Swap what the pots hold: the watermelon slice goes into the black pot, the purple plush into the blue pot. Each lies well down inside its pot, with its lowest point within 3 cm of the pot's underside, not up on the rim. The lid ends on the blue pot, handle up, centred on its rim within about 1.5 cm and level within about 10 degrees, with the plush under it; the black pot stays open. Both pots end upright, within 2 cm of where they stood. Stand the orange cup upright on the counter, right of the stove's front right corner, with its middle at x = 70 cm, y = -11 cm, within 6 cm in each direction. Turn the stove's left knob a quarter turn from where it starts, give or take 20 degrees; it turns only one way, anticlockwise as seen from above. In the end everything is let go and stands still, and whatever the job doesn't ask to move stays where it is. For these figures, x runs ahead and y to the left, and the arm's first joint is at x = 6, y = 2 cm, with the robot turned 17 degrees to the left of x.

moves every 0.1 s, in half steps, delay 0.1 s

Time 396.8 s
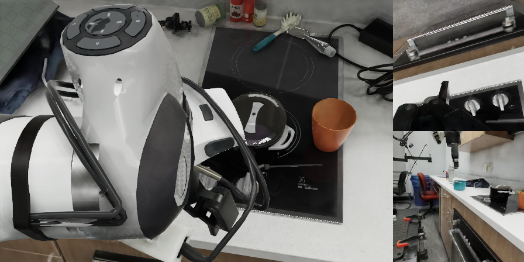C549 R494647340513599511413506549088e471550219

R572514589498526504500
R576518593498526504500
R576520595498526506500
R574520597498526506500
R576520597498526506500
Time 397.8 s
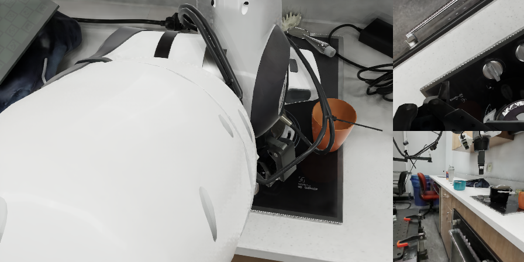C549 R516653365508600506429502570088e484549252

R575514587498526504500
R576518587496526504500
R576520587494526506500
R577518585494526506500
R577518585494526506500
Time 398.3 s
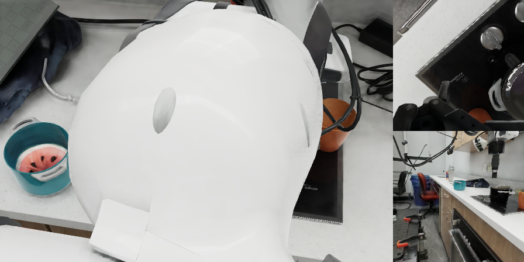C549 R528657379505600505440499580088e493553266

R576518587494526506500
R558512564494520504500
R556510564496518502500
R552508560496518502500
R552506558496518502500
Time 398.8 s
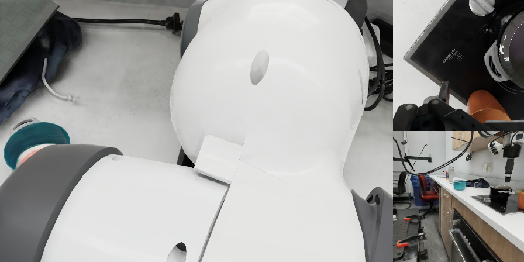C549 R538660390502600503450499586088e500561278

R549506551496516502500
R541504543496514502500
R536504536496512502500
R530500532496510502500
R526500528496510502500
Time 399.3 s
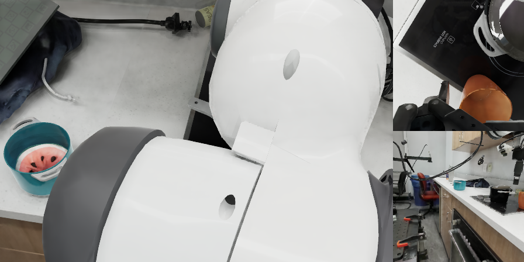C549 R544662397501600501456499590088e504567286

R523498524498510502500
R523498522498508502500
R521498519498508502500
R521498519498508502500
R515498515498508502500
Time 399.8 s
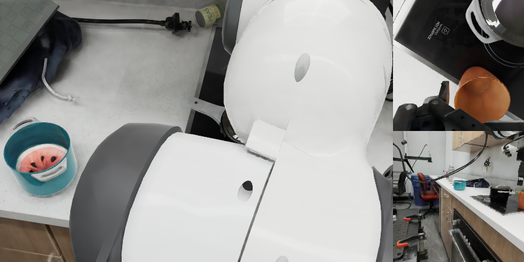C549 R547663400501600501458499591088e506570289

R511498511498506502500
R508496507
R506494504
R506494502
R504494502
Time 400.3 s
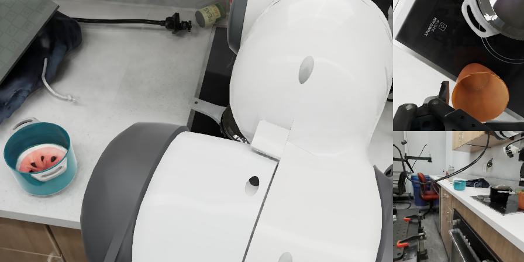C549 R548663401500600501459500591088e507572290

R504496502
R504498502
hold
hold
hold
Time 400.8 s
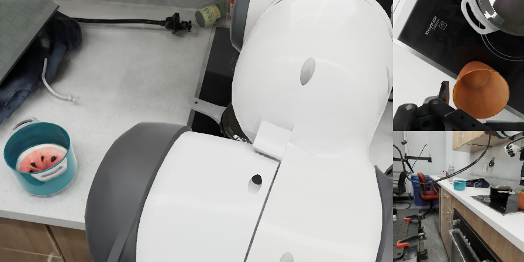C549 R549662402500600500461500592088e507573291

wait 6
R498518496
R499540492
R501562492
R502574496
R504562500
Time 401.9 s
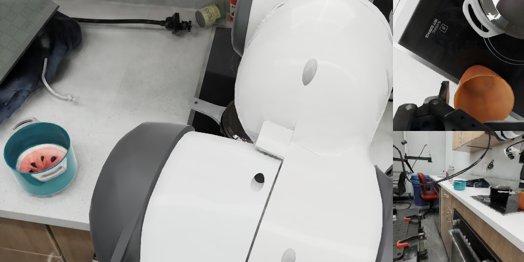C549 R549668401499600498461501592088e508574292

R514546505
R523530510
R529518514
R525512516504498496500
R525508518504498496500
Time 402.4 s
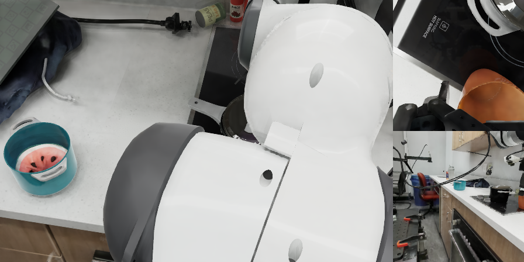C549 R551674401499600498462502593088e509577294

R525506520504496496500
R525506518504496498500
R527506518504496498500
R523506514502496498500
R521504513502494498500
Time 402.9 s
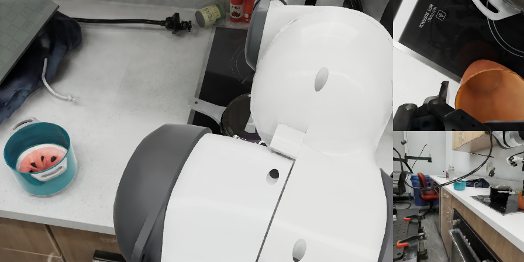C549 R554675403500600499463501593088e510578295

R519504511502494498500
R515502509502494498460
R514502507500494498460
R510502505500494500460
R508504503500494500460
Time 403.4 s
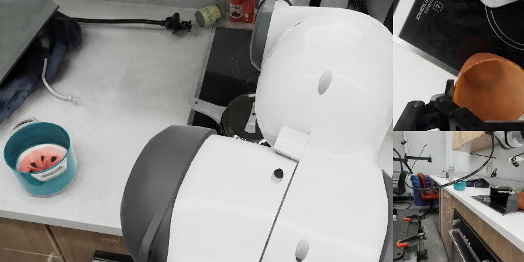C549 R556675404500600500463500593078e511580296

R508504501500494500460
R508504501500494500460
R506504500
R504504500
hold
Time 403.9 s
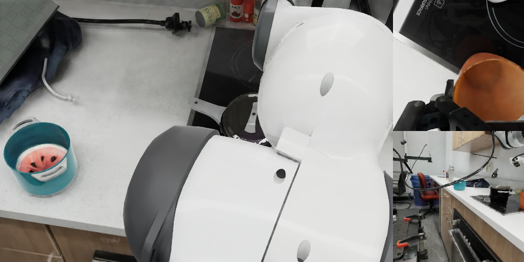C549 R557675404500600500461500592078e512580296

hold
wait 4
R505482492
R509462487
R525454462
R538448440
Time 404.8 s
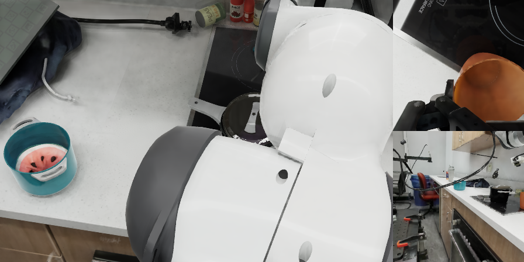C549 R559674403500600500461500592078e512580295

R541448426
R540458412
R536466404
R535474400
R535478400
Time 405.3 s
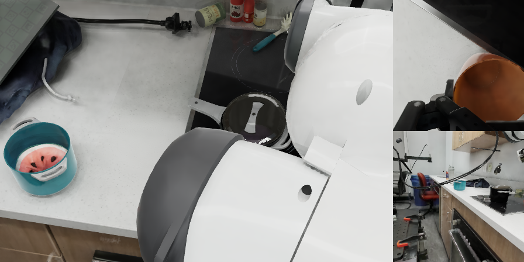C549 R570670391500600498461502592078e515575289

R537480400
R534482408
R534486408506502498490
R532488414506502498490
R521488429506500498490
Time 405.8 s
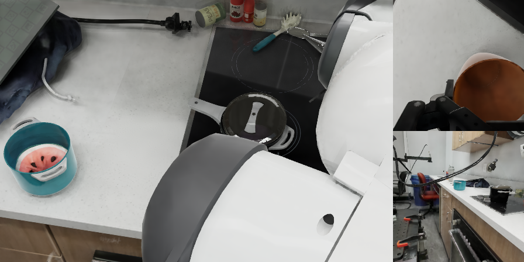C549 R580670376499600497461502592078e516570283

R516496439506500498490
R509500450506502498490
R507502456506502496490
R502498466506502496490
R498498474506502496490
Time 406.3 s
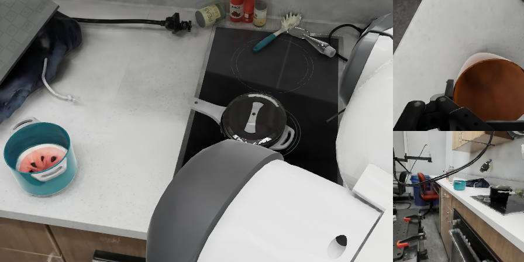C549 R584673368499600497460502592078e517568279

R493498482506502498490
R493500486506502498490
R495500488506502498490
R495498488506502496490
R497500490508502497490
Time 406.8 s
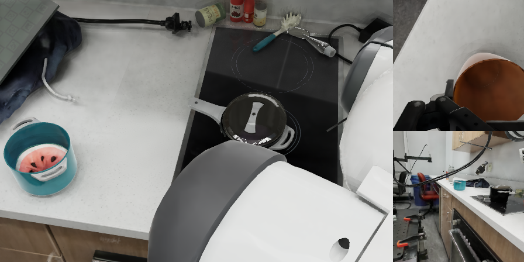C549 R584676366499600497460502592078e517568279

R495506490506502498490
R495506490506502498490
R493506488
R493506488
R493506488
R493506488
R493506490
R493506490
R493506490
R496500494
R500496500
R500496500504502498514
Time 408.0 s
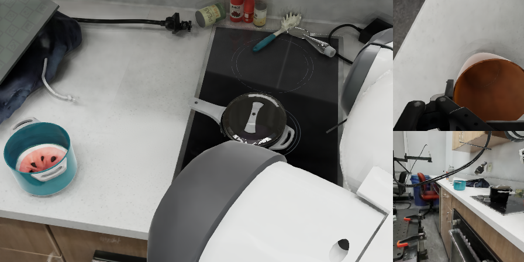C549 R585676367500600498460502592078e517567279

R500496500504502498510
R500496500504502498510
R500496500504502498505
R500494500
R500494500
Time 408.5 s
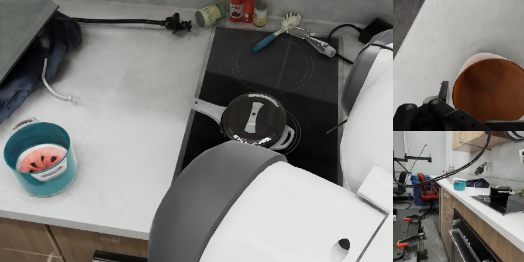C549 R585676367500600498461501592088e517567279

R496494498
R494494498
R492494497
R494492496
R496494496
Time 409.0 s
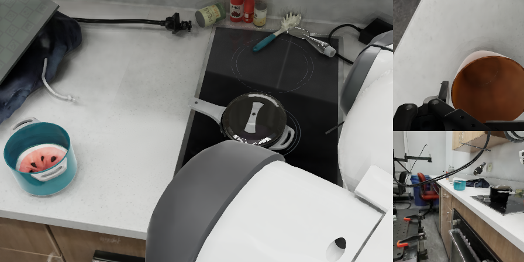C549 R585676367500600500461500592088e516567278

R498472496
R500450498
R470434504500490498460
R437424506500480498460
R409444508498474498460
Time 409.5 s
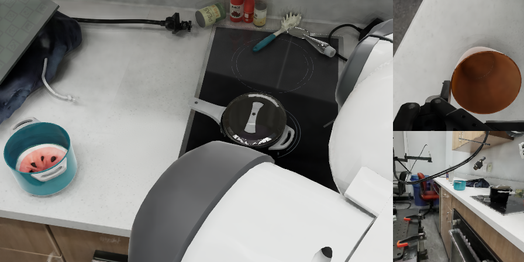C549 R583668368502600502458499591075e513564276

R393464507498470498460
R391484505496468496461
R426496497496476496470
R434502500498476494480
R436502504499474492490
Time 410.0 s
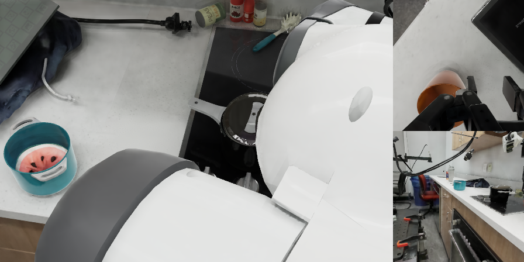C549 R564663371503600503443499582026e505558272

R423502507501468490500
R439500508501474490500
R433498508501474490500
R431498508501472490500
R423498511501468488500
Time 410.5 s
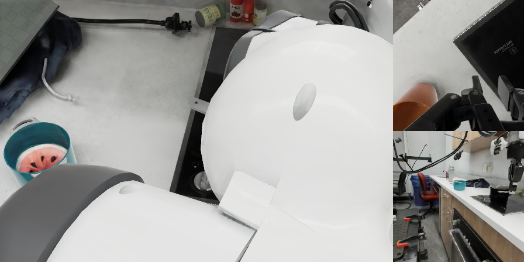C549 R551664373505600505430500572025e499555268

R441498510501476490500
R437496510501474490500
R433496512501472490500
R423496515501468490500
R439496514501474490500
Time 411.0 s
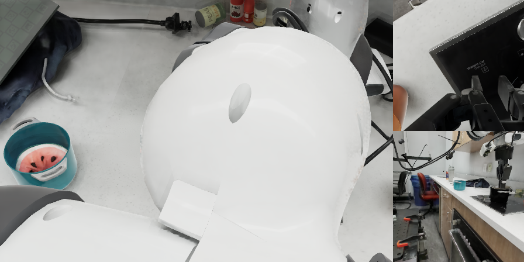C549 R536664375508599507419502559025e495553266

R437496514501474490500
R435496516501472490500
R425496519503468488500
R441496516503476490500
R437496516503474490500
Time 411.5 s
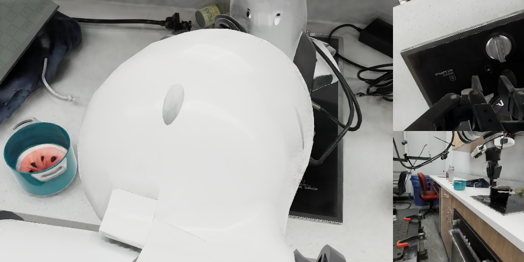C549 R521664377510599510411504545025e491552264

R435496516503472490500
R424498521503468490500
R441498518501476490500
R443506518501478490500
R449510519503478492500
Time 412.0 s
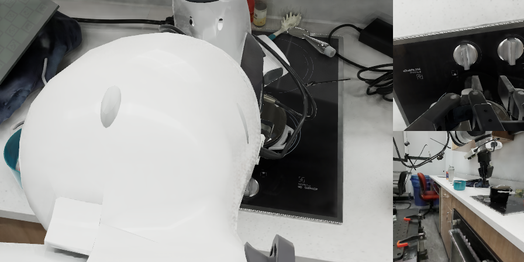C549 R508664379512599513405507530025e487551263

R451516519503480492500
R455516519503480492500
R467512518500484494500
R481516519500490494500
R493520520500494496500
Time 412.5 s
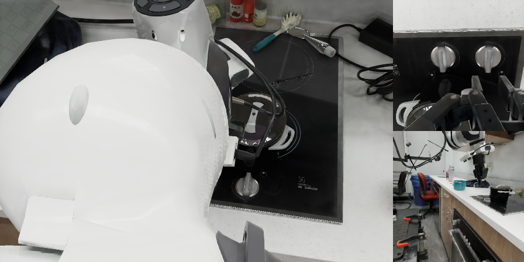C549 R499667379513598515403510521025e486551263

R499524520
R499528520
R499528522
R499528522
R499526522502498498500
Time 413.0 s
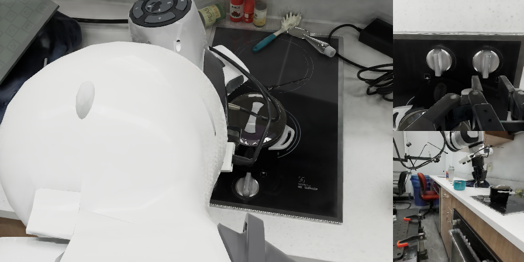C549 R499670379513598515402510518025e486552264

R499520522
R501514522
R501508520
R503506520
R503506520
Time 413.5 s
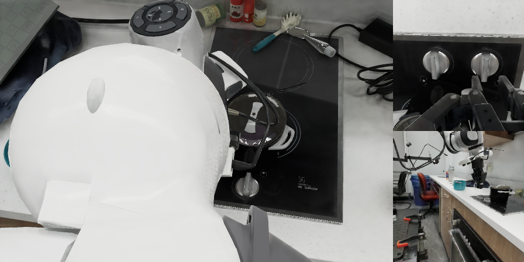C549 R498672379512598515402510518025e487552266

R503506520
R501506520
R501504518
R499500516
R501498510
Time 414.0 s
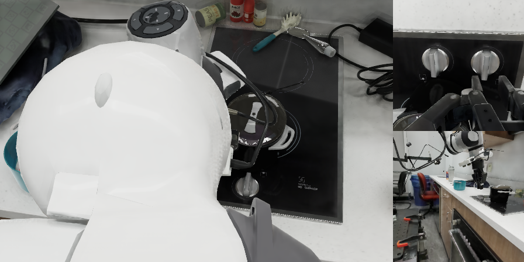C549 R498673381514598516402511518025e487553267

R504498504
hold
R502498496
R500498496
R498498496
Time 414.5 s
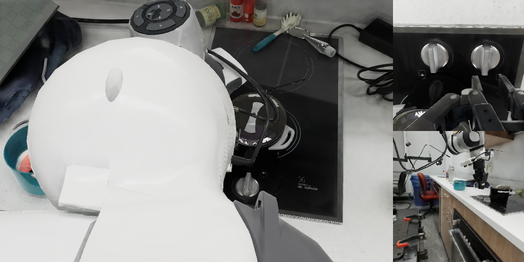C549 R498673382513598516402510518025e488553268

R498498496
R500498494
R500498494
R500498494
R500498496
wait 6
R502516500500502500500
R504534502
R504536502
R502548502
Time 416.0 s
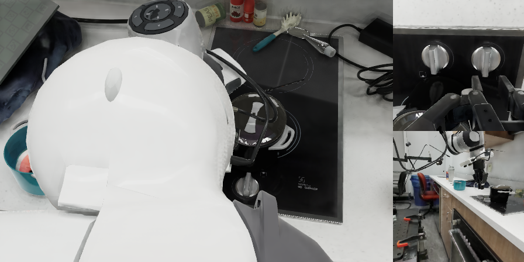C549 R499674382514598515402511518025e488554269

R502550504502504500500
R502550506
R501544508
R499540508
R499536508
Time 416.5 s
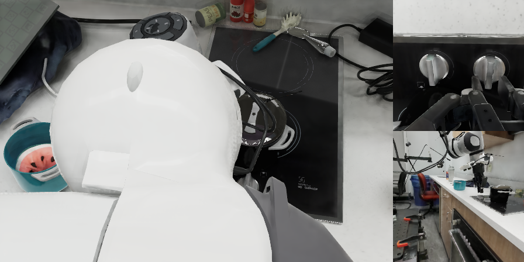C549 R499680381515598513403512520025e489555272

R498536506
R498534506
R496534504
R496532500
R494528502504500502485
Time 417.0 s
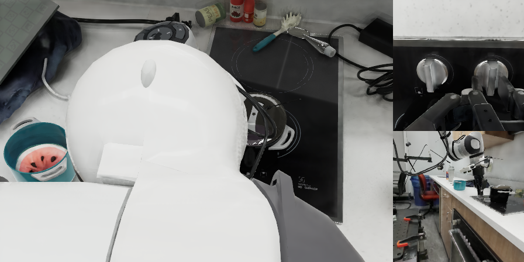C549 R500683381515598514403512520025e490556273

R496522502504500502485
R496518504506500502488
R504518502
R504518502
R504518502
R504518502
R504518502
R504518502
R504518502
R504518502
R504518502502480500500
R504518502498458496500
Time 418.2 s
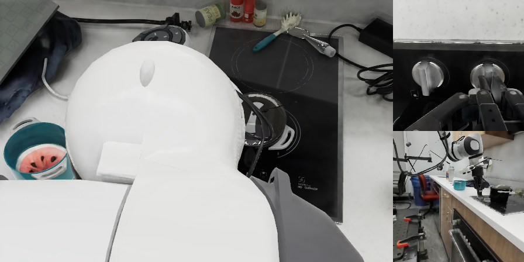C549 R499684381515598514403512519012e490556274

R504518502493422491500
R504518502489398487500
R504518502487380485500
R504518502485370485500
R504518502483368483500
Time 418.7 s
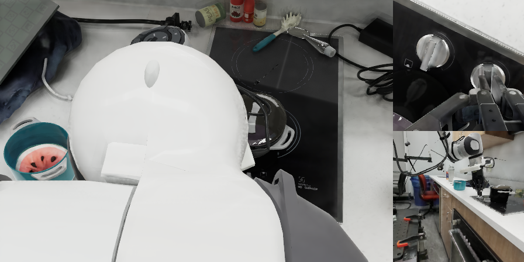C549 R499684381515598514411520460011e491556273

R502518502483368483500
R502518502485378485500
R502520502485388487500
R500520502489408491500
R500520502490426493500
